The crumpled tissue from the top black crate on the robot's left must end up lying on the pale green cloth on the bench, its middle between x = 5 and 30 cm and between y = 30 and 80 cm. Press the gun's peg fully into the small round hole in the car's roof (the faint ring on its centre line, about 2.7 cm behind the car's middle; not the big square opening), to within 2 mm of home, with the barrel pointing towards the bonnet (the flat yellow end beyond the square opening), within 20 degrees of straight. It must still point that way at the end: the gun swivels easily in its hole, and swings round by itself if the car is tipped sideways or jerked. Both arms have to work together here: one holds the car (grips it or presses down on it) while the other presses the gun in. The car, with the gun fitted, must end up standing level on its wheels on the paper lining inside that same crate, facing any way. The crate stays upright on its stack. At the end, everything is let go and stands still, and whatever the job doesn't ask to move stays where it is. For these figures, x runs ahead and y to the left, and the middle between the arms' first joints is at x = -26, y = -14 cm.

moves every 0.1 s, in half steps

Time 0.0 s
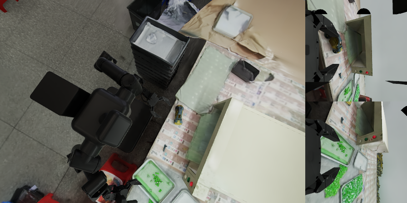C580 R484780141579559484477503403108e376765206 L530782277576529442439503421108e416730355

Re479488482
Re457474467
R495502497e449464459
R493504496e449460459
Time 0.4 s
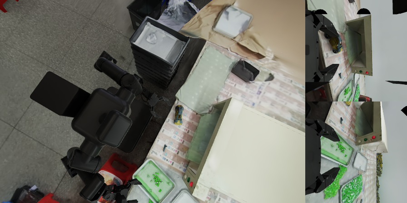C580 R485779142580558484477504403108e370761200 L530782277576529442439503421108e416730355

R493504496e451456458
R495504497e455454459
R494502493e452446454
R493502489e451438450
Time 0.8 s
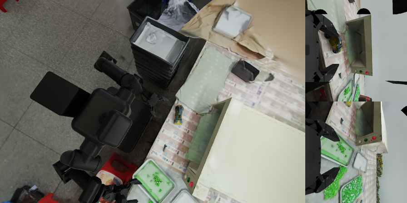C580 R485779142580558485478504402108e363754195 L530782277576529442439503421108e416730355

R494502493e452432446
R497502497e456428445
Re460426444
Re464422443
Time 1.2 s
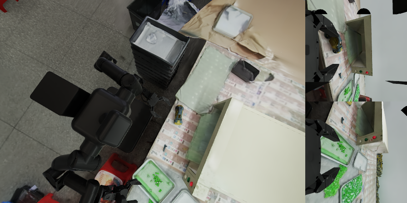C580 R484780141579559484478503402108e356743186 L530782277576529442439503421108e416730355

Re468420442
Re478432452
hold
hold
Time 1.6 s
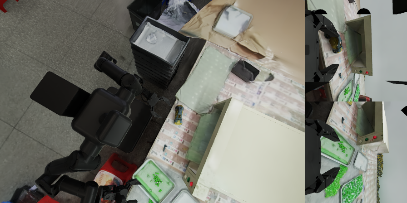C580 R484780142579559484478503402108e353735181 L530782277576529442439503421108e416730355

R504496499
hold
hold
hold
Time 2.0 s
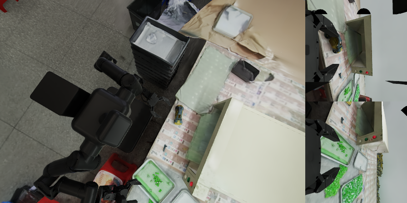C580 R484780141579559484478503403108e352733179 L530782277576529442439503421108e416729356

L504496518500498502500
L511492537501494506500
L518484568504490509500e517444547
L523476589507486511500e526424559
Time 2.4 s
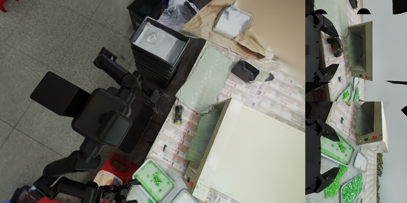C580 R484780141579559484478503403108e352733179 L533781285578532446443500418108e417725359

L526472609509486512500
L532470624510482514500
L533468632512480516500e520394532
L531466632512482516500e533384535
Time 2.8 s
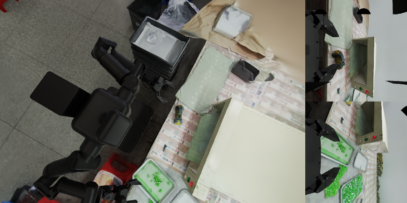C580 R484780141579559484478503403108e352733179 L540774312580544460456498410108e420704366

L521472633512484516500
L516476638512482516500
L508484644510478518500e522398497
L499486644510476518500e530396495
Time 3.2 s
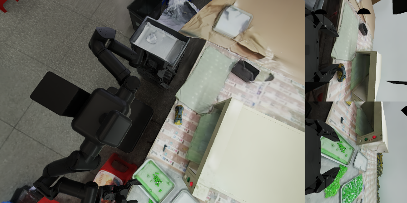C580 R484780141579559484478503403108e352733179 L543770340579556474470498405108e423685367

L485496643507474519500
L477498643505472519500
L466504642503470520500e521434483
L459506639502472518500e528436487
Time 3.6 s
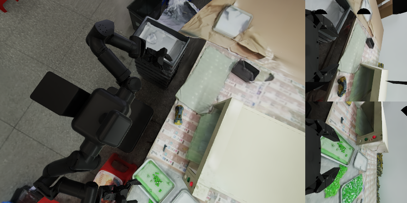C580 R484780141579559484478503403108e352733179 L538769367574566490490496401108e427671364

L448512638501472520500
L446514634501470520500
L445514632502470518500
L444514635500472518500e536470506
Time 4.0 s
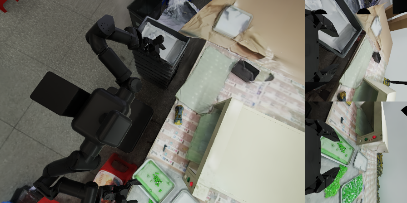C580 R484780141579559484478503403108e352733179 L527772394566575504512495401108e431665363

L444514635500472518500e548472513
L442514635501472520500
L441516633501470520500
L444514635500470518500
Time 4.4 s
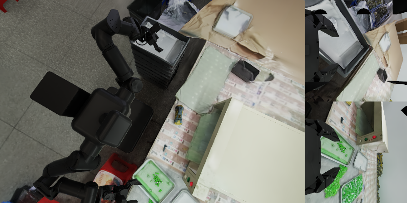C580 R484780141579559484478503403108e352733179 L516776420553583515533497406108e440662367

L445516630500472518500
L443518631500474518500
L446526609499480513500
L450530592499484506500
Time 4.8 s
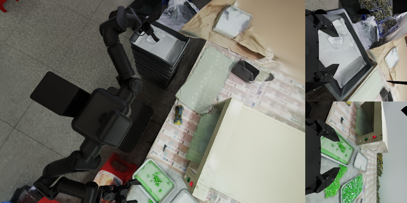C580 R484780141579559484478503403108e352733179 L505780443541588522547500412108e447666373

L461528563499490504500
L473520543499494504500
L489510521
L496504507
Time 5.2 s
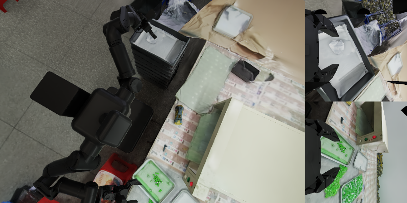C580 R484780141579559484478503403108e352733179 L501783451539589523551501414108e449671376

hold
hold
L499508504500492498500
L497514507500484500500
L496526509500472500500
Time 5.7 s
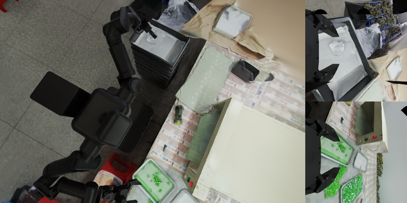C580 R484780141579559484478503403108e352733179 L500785453536589527559501419108e449672376

L498534509500464500500
L498544509498458499500
L498546511498454499500
L496548511498452500500
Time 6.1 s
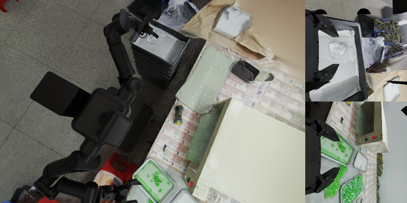C580 R484780141579559484478503403108e352733179 L498793456526589538582501442108e448677378

L496548511498452500500
L498544511500456498500
L500542510500458498500
L500544508500470500500
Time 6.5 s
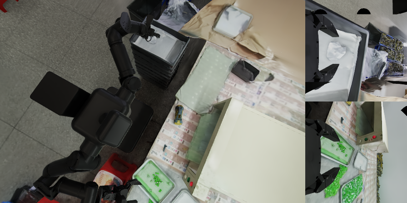C580 R484780141579559484478503403108e352733179 L497802459513589543596501471108e449685381

L504544509500484500500e503546512
L498548511500492500500e502548510
L500554510
L501548506
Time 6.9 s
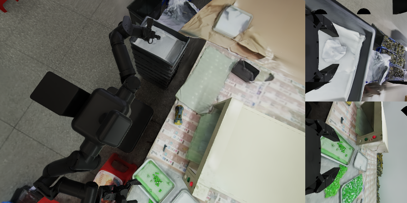C580 R484780141579559484478503403108e352733179 L497812460511589544597500476108e450693383

L499540506
L498510500502500500483
L498486492502500500483
L496476493500500500465
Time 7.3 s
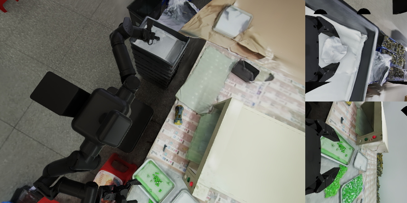C580 R484780141579559484478503403108e352733179 L497813460511589544597500476097e450695383

L498480492500502500473
L498484492500502500460
L498486492500500500460
L499488494500500500460
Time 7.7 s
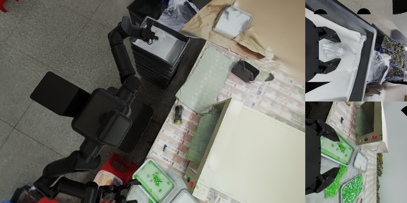C580 R484780141579559484478503403108e352733179 L497811459511589544597500475072e449692382

L499490496500500500460
L498494499500500500460
L498496499500500500464
L499482496500500500474
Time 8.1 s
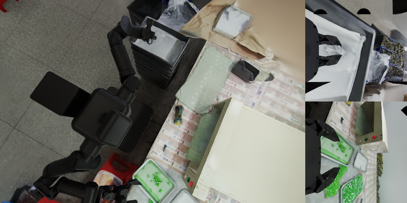C580 R484780141579559484478503403108e352733179 L497809458511589544597500476037e448691382

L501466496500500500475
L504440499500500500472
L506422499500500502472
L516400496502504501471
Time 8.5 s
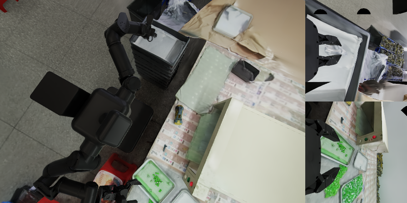C580 R484780141579559484478503403108e352733179 L497797457511589543597500476032e446683379

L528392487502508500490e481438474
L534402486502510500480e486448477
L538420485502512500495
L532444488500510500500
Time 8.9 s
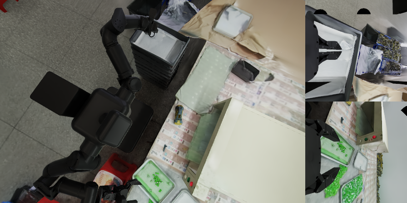C580 R484780141579559484478503403108e352733179 L504780454514589543595500469006e444673375

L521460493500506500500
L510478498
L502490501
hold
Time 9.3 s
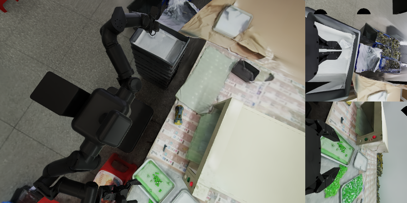C580 R484780141579559484478503403108e352733179 L506776454515589543595500467006e445671374

hold
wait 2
L495510503497506505513
L488522509494510510513
L480532521491512514531
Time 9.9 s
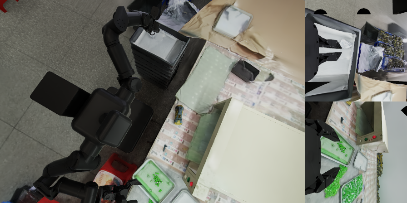C580 R484780141579559484478503403108e352733179 L505780454513591538593503462018e449672376

L477538526490514517524
L474538529490514517537
L474538529490514517527
L474538529490514517538
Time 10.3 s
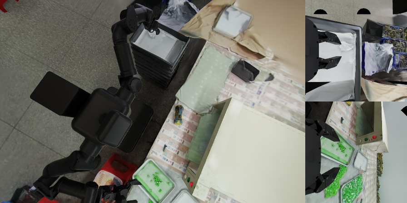C580 R484780141579559484478503403108e352733179 L501787457508595530588508453053e459676380

L474538529490514519527
L477530526494510516529
L483524523496508511518
L489512515497504505511
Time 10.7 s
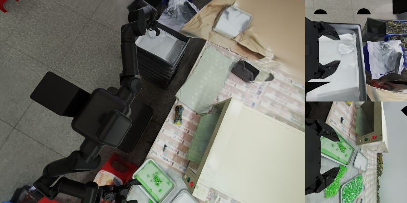C580 R484780141579559484478503403108e352733179 L498794461500597523582513444089e470684384

L494504508
L495500505
hold
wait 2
L500516508498502499500
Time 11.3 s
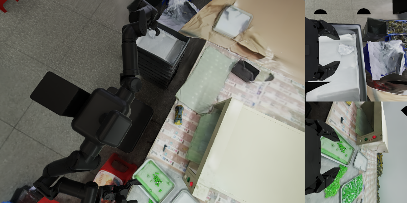C580 R484780141579559484478503403108e352733179 L497795462500597523582513444091e472687384

L501534514495502497500
L498554519493504496500
L497564523491504496500
L494560520
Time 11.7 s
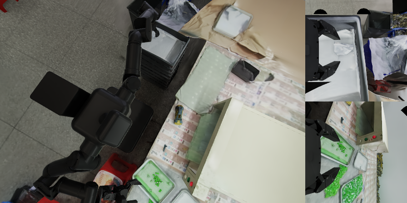C580 R484780141579559484478503403108e352733179 L498805465504599516580507441091e479702385

L498552517
L494544508
L502540501
L502518500500500498486
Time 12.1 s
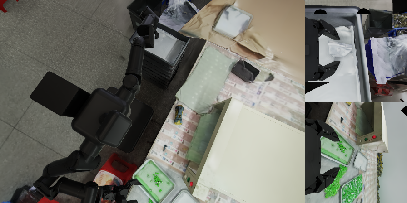C580 R484780141579559484478503403108e352733179 L497813467503598517580507441090e483714384

L503500497500500498486
L501492498500500500472
L498492499500500502478e497488503
L494492499500500502468e498494500
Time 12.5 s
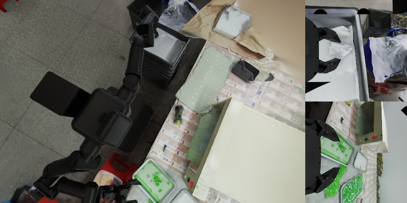C580 R484780141579559484478503403108e352733179 L498811467504598517581507441067e482712384

L495496497498500500476
L493498497499500502466e502498500
L496498499500500502471
L494500499500500502462
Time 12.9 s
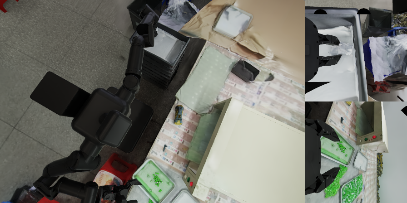C580 R484780141579559484478503403108e352733179 L499810467505598516581505441036e482712384

L500500500500500500475
L500500500500500500479
L500500500500500500479
L500500500500500500479
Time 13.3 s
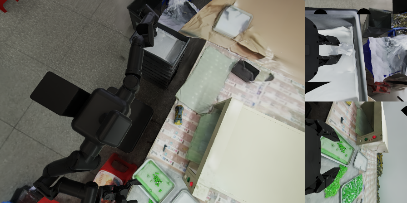C580 R484780141579559484478503403108e352733179 L498810467505598517581506442034e482711384

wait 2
L502498500
L502496500
L500494500
L500494498
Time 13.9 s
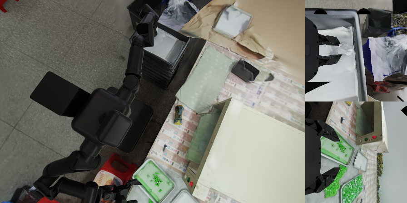C580 R484780141579559484478503403108e352733179 L499809467505598516581505441034e482711384

L500496500
L499496502
L500480498
L498464492
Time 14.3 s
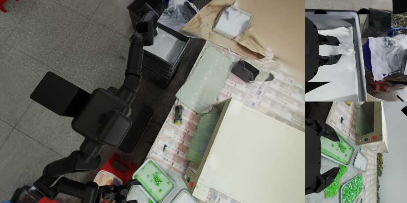C580 R484780141579559484478503403108e352733179 L499807466505599516581505442034e480706385

L497436488
L502418483
L516404472506508492490
L525400459513512485490
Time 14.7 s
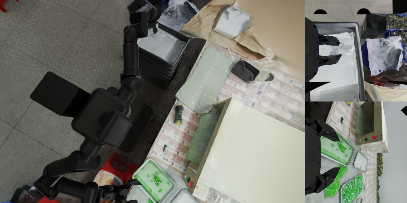C580 R484780141579559484478503403108e352733179 L499791463509598520580505440034e471686384

L533410449514516480490
L540430445513518478490
L531454456508516484490e425460471
L519468469505510488490e445480478
